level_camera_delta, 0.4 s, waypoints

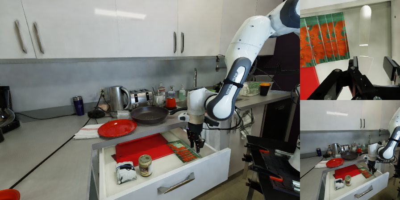R 226 435 590, 1 100 0, 24 0 -97, 47. Camera 375, -1 23 97, 100 6 0

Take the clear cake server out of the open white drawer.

R488607496500501501500
